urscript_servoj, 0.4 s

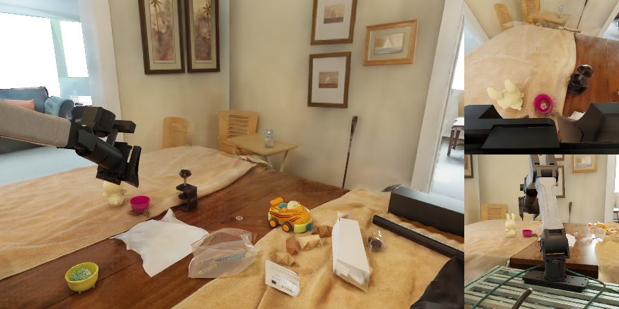R joints 33 125 102 -12 0 0, 499 324 115, 69 45 -57, 54 -84 0, 56. Camera 209 -451 427, 64 72 -28, 75 -66 1
servoj([0.5753, 2.1816, 1.7783, -0.2027, 0.0006, 0.0062])
rq_move(60)

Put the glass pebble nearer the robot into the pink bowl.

halt
